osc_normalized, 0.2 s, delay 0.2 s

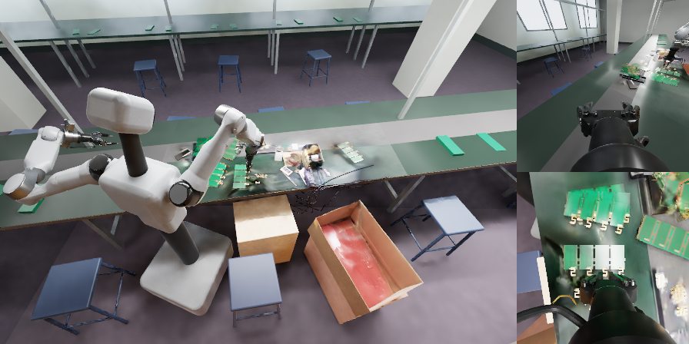R 490 -257 15, -5 13 -99, 93 36 -1, 14. L 298 568 188, 72 -40 -57, -49 -87 -1, 88. Camera -377 -656 1115, 61 23 -76, 35 -94 0

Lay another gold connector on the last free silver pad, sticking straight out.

[0.001, -0.002, 0.008, 0.000, 0.000, 0.000, 0.18, 0.000, 0.000, 0.000, 0.000, 0.000, 0.000, -1.00]
